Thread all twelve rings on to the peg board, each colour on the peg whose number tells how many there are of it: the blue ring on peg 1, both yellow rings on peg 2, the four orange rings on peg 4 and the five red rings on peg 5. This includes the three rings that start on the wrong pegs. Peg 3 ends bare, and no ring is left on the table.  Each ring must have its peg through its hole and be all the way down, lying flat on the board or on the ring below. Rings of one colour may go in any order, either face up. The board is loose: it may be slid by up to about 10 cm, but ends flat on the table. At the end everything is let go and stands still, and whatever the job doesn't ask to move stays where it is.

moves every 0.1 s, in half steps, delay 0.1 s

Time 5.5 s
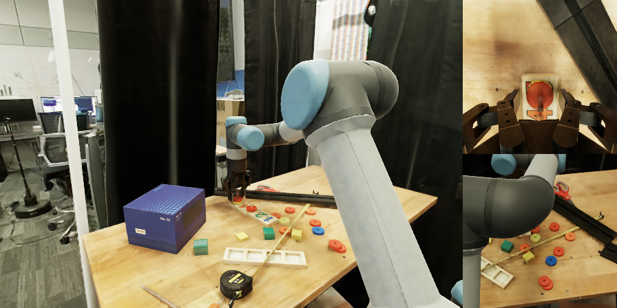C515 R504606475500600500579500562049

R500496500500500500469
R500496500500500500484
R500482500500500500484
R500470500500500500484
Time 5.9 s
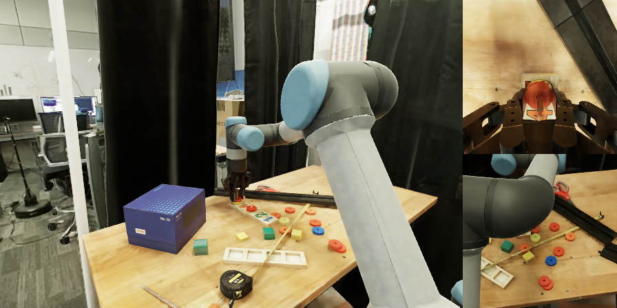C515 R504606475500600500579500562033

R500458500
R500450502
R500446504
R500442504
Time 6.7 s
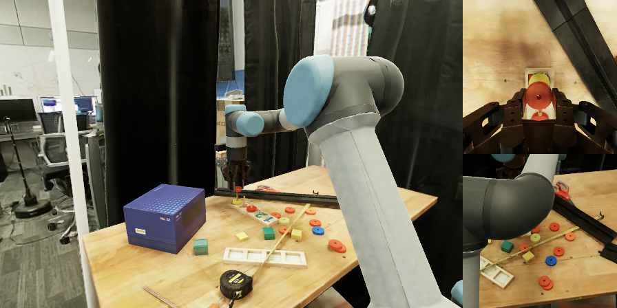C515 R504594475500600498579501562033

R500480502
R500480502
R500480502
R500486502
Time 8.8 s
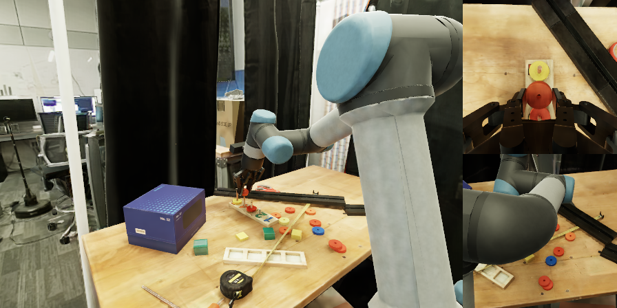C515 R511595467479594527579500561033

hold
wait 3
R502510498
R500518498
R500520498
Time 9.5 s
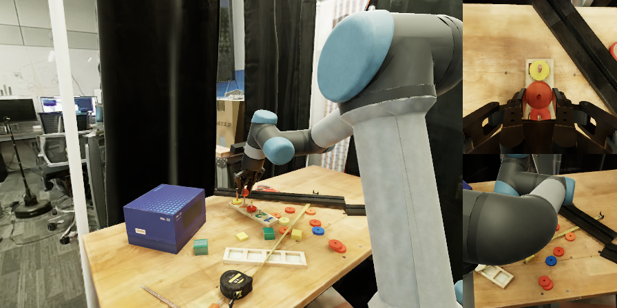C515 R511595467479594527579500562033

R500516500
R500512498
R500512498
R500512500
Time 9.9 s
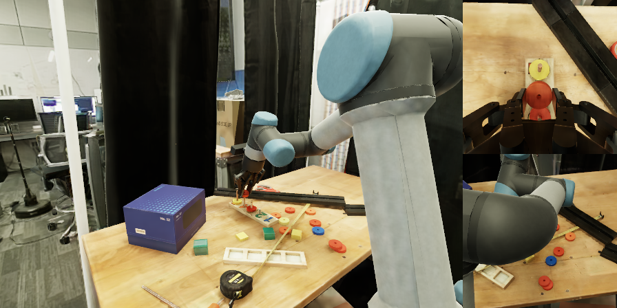C515 R511596467478594528579500562033

R500512500
R500512500
R500510500
R500508500
R500508500
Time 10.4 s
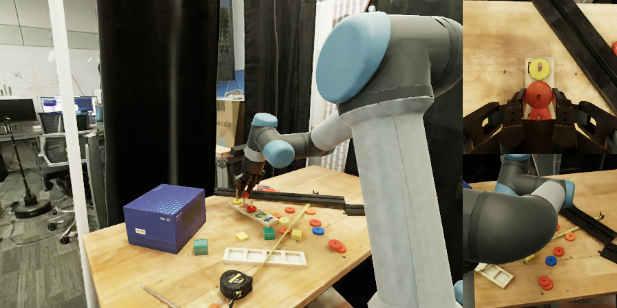C515 R511597466479594527579500562033

R500508500
R500508500
R498506500
R498506500
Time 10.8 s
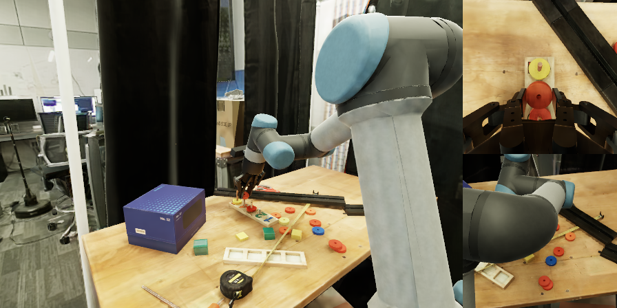C515 R511598467479594527579500562033

R498506500498500498490
R498506502488500491490
R498504502481500485490
R498502504475500479490
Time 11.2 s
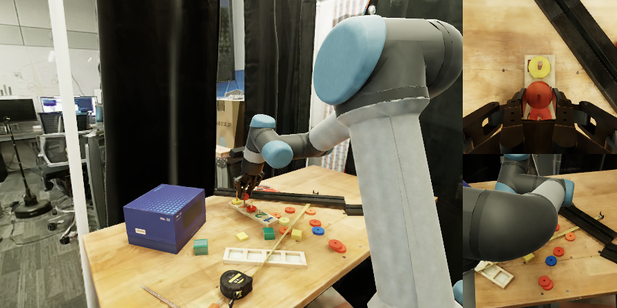C515 R511599467482596523579500562033

R496502504473500477490
R496504504471500476490
R496506504471502476490
R498512502481500485490
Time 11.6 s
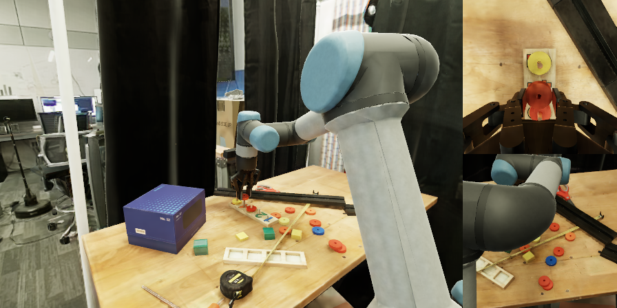C515 R510600467496600506579500562033

R498518502492500494490
R498520500
R498520500
R500518500
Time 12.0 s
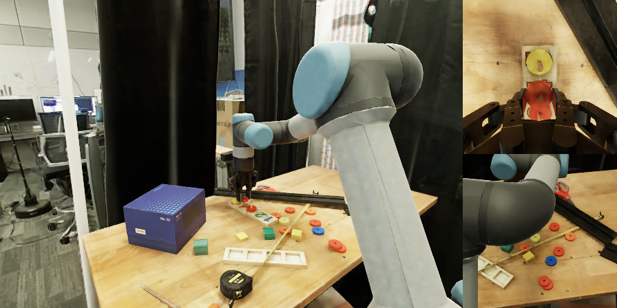C515 R510603467500600500579500562033

R500518500
R500518500
R500518498
R500516498
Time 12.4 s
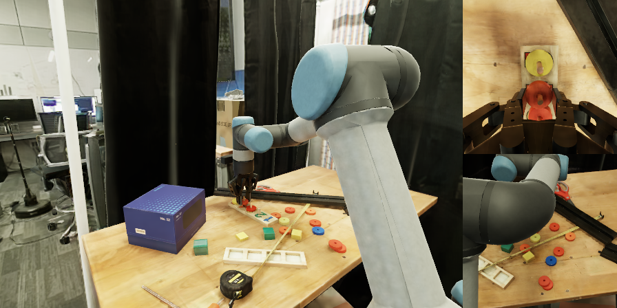C515 R510605467500600500579500562033

R500512498
R500510500
R500508498
R500506498500500500518
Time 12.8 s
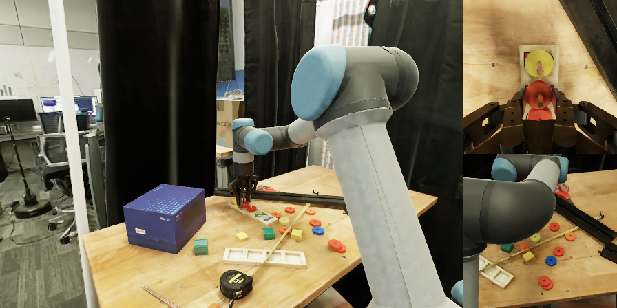C515 R510607467500600500579500562033

R500504498500500500518
R500502500500500500518
R500500500500500500508
R500492500
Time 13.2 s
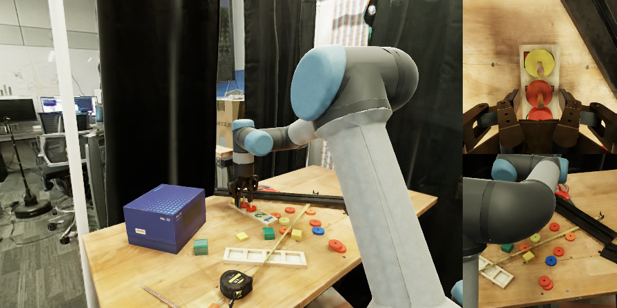C515 R510607467500600500579500562051

R500484500
R500476500
R498476502
R498480504
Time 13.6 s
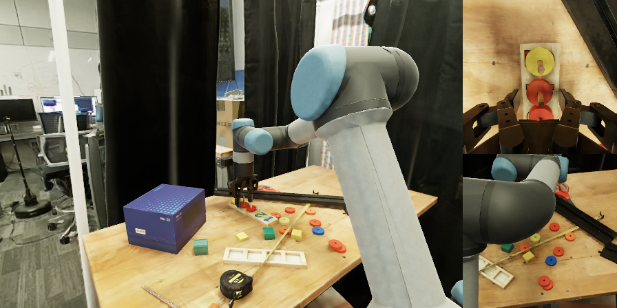C515 R510607467500600499579500562051

R498484504
R500486502
R500486502
R500490502
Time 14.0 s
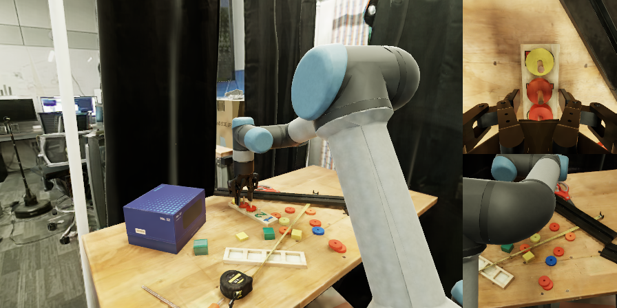C515 R510605467500600500579500562051

R500494502
R500494500
R500496500
hold
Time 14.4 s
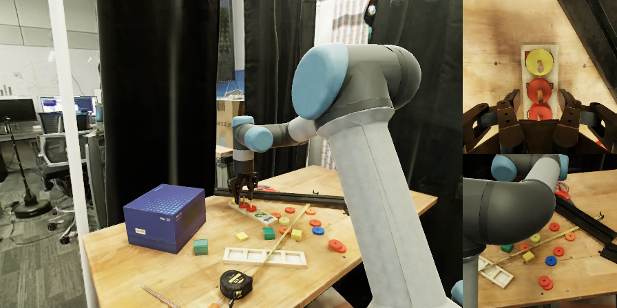C515 R510604467500600500579500562051

hold
hold
R491500510
R485502519
R481506527
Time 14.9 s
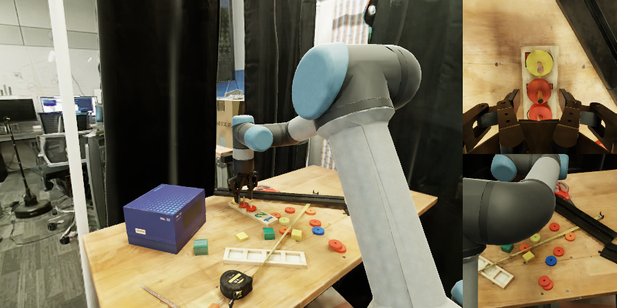C515 R510604468500600501579500562051

R481512525
R479514525
R479516525
R479518525
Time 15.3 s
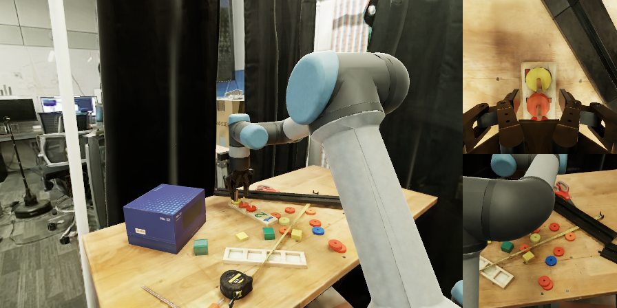C515 R506603473499600501579500562051

R485518515
R492526506
R498534498
R498534498
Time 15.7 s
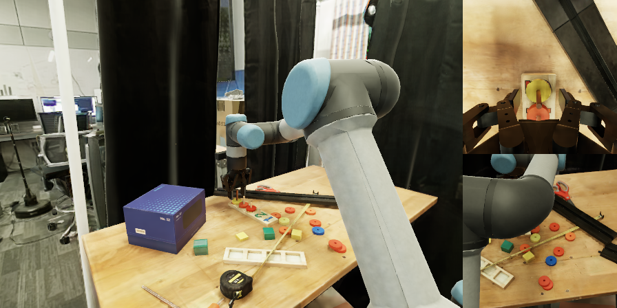C515 R504604476499600501579500562051

R498526498
R498522496
R498520496
R500520496
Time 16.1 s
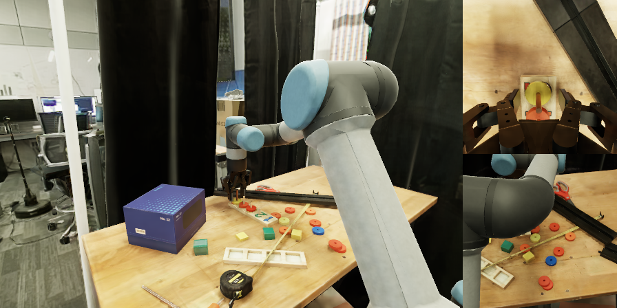C515 R504606476499600501579500562051

R500520498
R500520498
R500516498
R500506498498500500466
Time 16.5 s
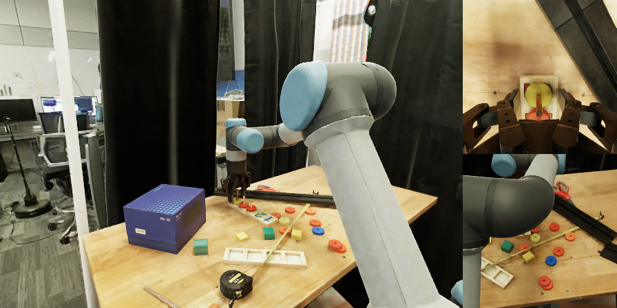C515 R504607476500600501579500562051

R500502498498500500466
R500502498498500500469
R500502500500500500484
R500490500500500500484
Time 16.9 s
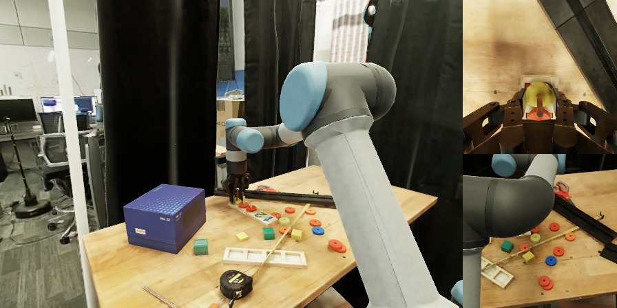C515 R504608476500600500579500562033

R500478500500500500484
R500466500
R500458502
R500452502
R500450502
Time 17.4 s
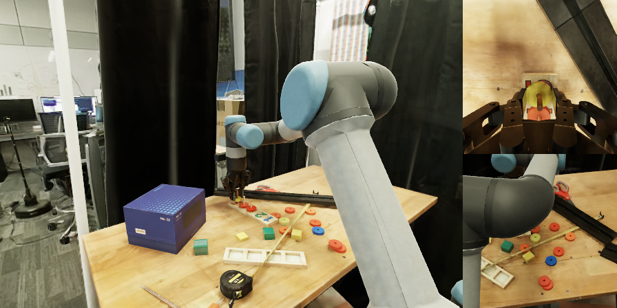C515 R504604476500600499579501562033

R500448502
R500448502
R500446502
R500446502
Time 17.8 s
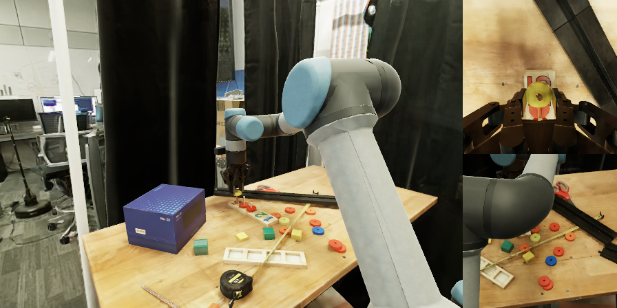C515 R504598476500600499579501562033

R500460502
R500474502
R500482500
R500482500
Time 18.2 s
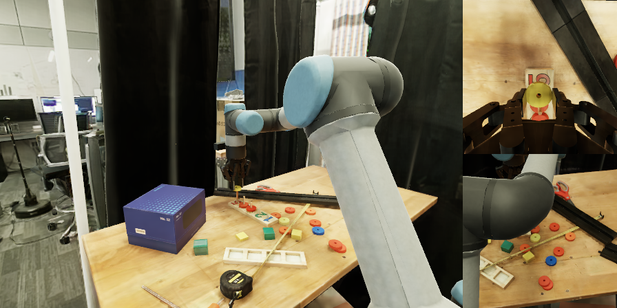C515 R504594476500600499579501562033

R500484500
R500490500
R500494500
hold
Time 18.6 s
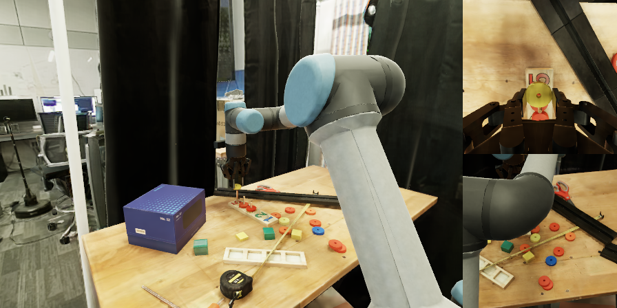C515 R504592476500600500579500562033

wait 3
R502500498
R510504493504500504490
R523510483510500509490
R538516472513500513490
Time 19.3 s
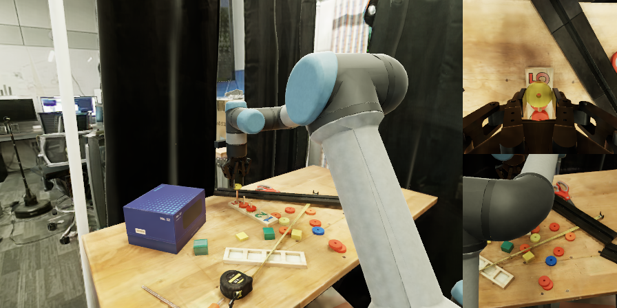C515 R505592475498600501579500562033

R546518458517500515490
R551522447519502515490
R554522435521502517490
R554524429521500515490
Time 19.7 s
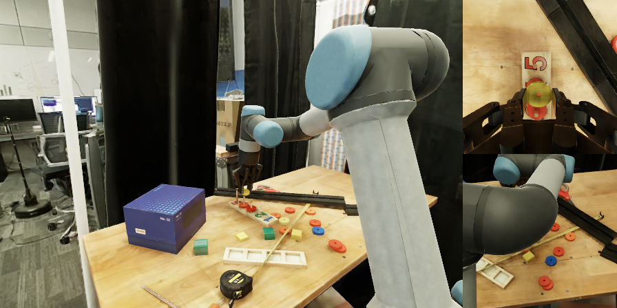C515 R513595467489599513579501561033

R550520427519498515490
R542520430517498511490
R533516442514500509490
R522512463510500505490
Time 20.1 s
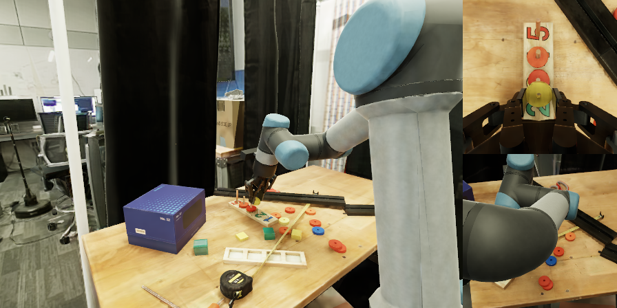C515 R521599454481595524579500562033

R511506485
R504504496
hold
hold
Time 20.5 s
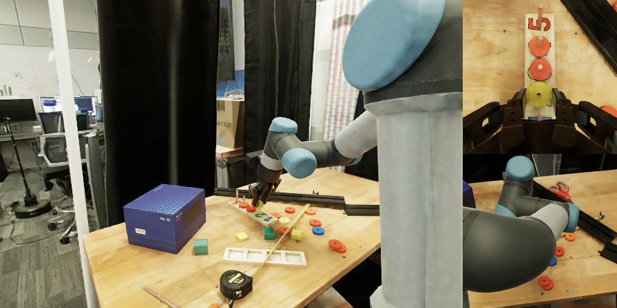C515 R523600451479594528579499562033

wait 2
R500510498
R500518496
R502518496
R500516498
R500512500
R500510500
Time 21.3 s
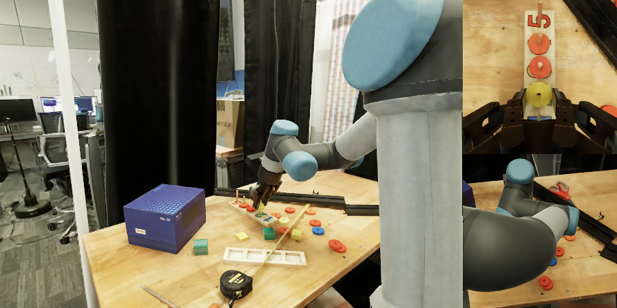C515 R523601450479594528579499562033

R500510498
R500510498
R500508500
R500506500
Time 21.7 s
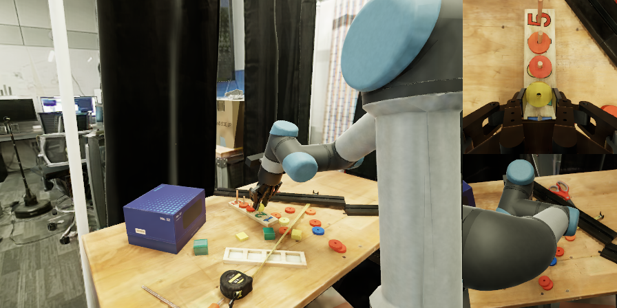C515 R523602450479594528579499562033

R498506500
R498504500
R500506500
R500506500
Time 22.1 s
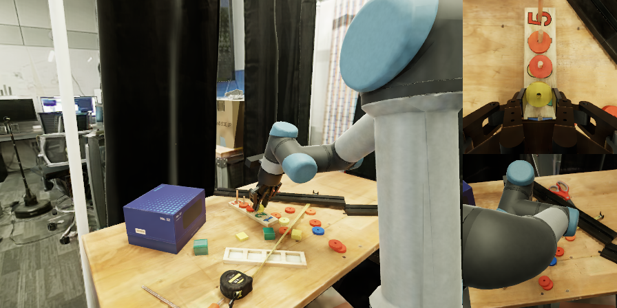C515 R523603450479594527579499562033

R500506502
R498504502
R498504502496500500490
R498504502488500491490
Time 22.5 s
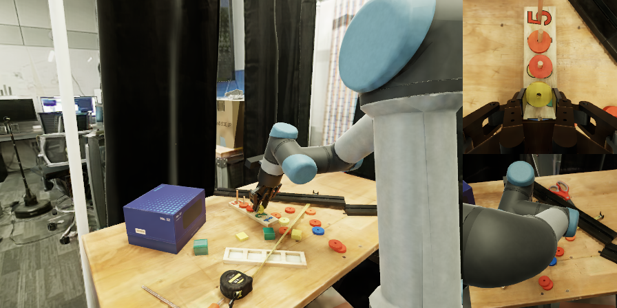C515 R523604450479594527579500562033

R498502504481500485490
R498502506475500479490
R498502504473500479490
R498504504471500476490
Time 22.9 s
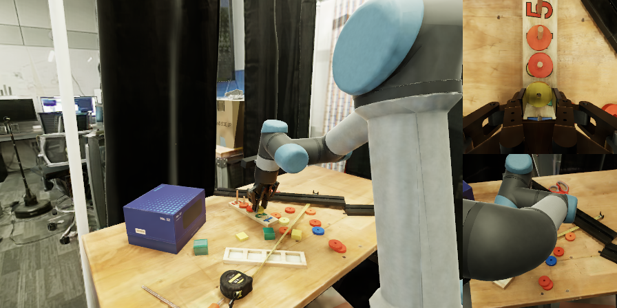C515 R523604451488598515579500562033

R498504504471500476490
R498508504481500485490
R498510502492500494490
R498512500
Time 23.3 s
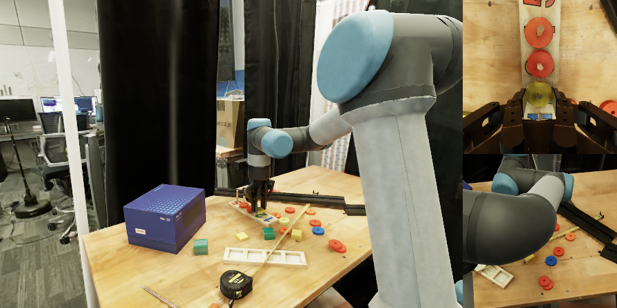C515 R523605451500600500579500562033

R500510500
R500508500
R500508500
R500508500
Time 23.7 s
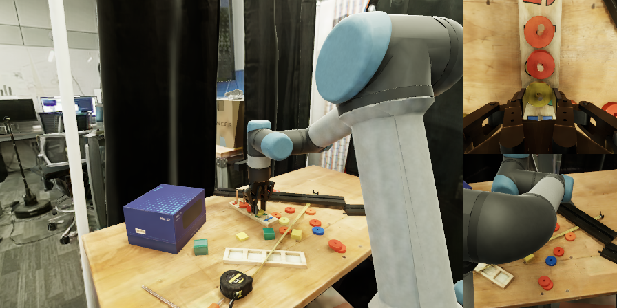C515 R523607451500600500579500562033

R500506500500500500518
R500504500500500500518
R500502500500500500518
R500500500500500500509
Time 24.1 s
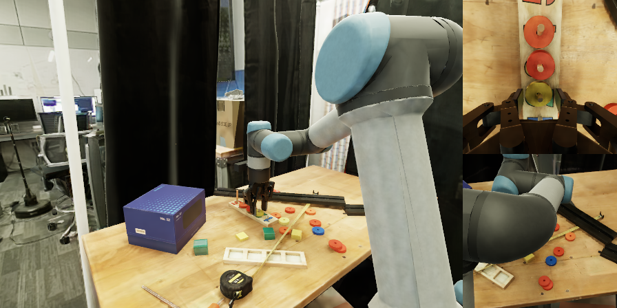C515 R523607451500600500579500562047

R500492500
R500484500
R500476500
R500478502
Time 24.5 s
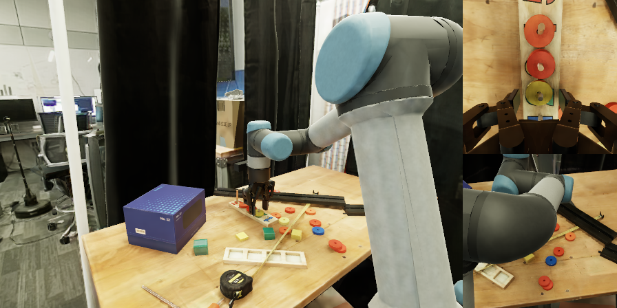C515 R523607451500600499579500562051

R500482502
R500486504
R500486504
R500486504
R500486504
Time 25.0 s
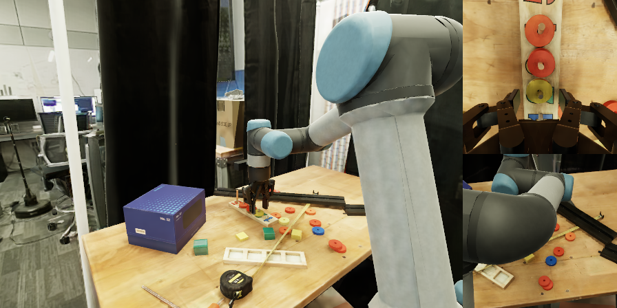C515 R523606451500600499579500562051

R500490502
R500492502
R500496502
hold
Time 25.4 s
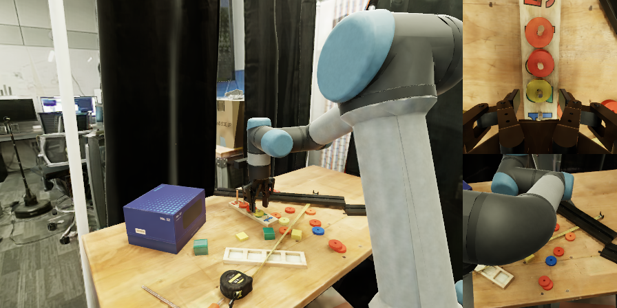C515 R523604451500600500579500562051

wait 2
R493500510
R485502519
R479506525
R479510523
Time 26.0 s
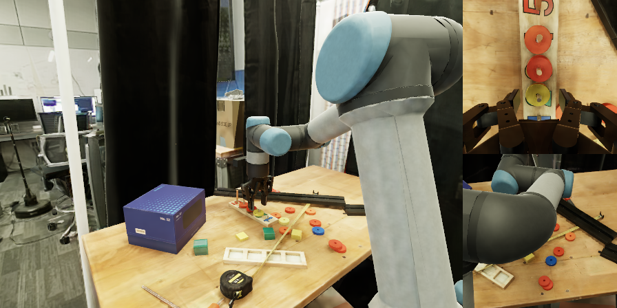C515 R521603453500600501579500562051

R479512523
R479514525
R479516523
R485524513
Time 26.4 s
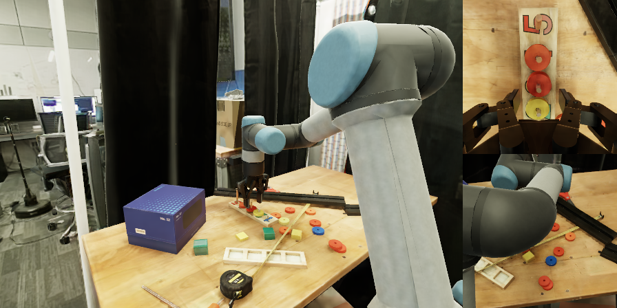C515 R518603458500600501579499562051

R492532504
R496530498
R498524496
R498518496
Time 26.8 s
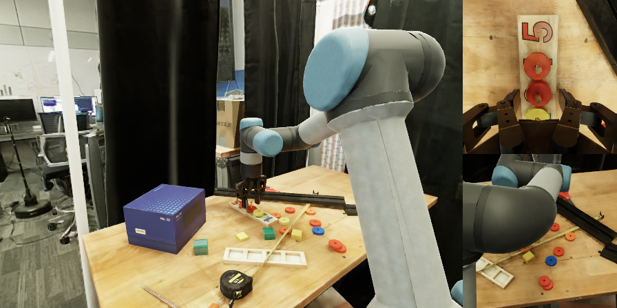C515 R517606460500600501579499562051

R498518496
R498518496
R498518496
R498514496
R500510498
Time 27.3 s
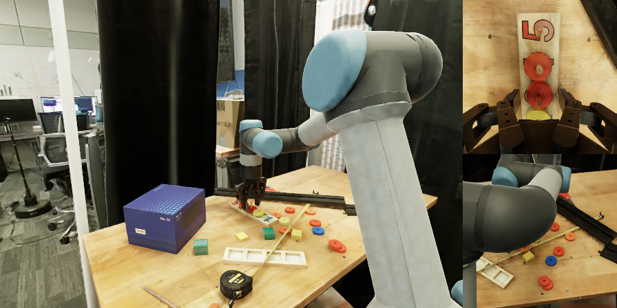C515 R516607460500600501579500562051

R500504498498500500466
R500502498498500500466
R500500498500500500469
R500500500500500500484
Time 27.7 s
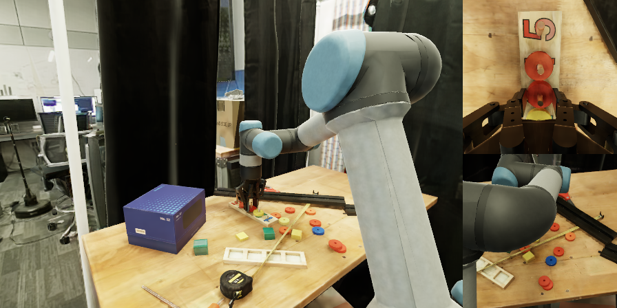C515 R516608459500600500579500562033

R500490500500500500484
R500480500500500500484
R500470500
R500464502
R500460502
